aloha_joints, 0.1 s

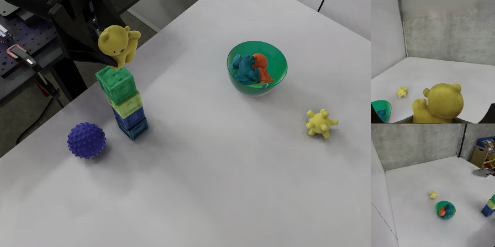R joints -19 91 40 47 -34 -2, 444 -52 308, 96 27 -6, 27 -96 0, 53. Camera 752 -237 701, -31 34 -89, 75 66 0
[-0.328, 1.593, 0.695, 0.826, -0.596, -0.042, 0.71]

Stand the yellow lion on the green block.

[-0.410, 1.784, 0.549, 1.185, -0.776, 0.100, 0.34]
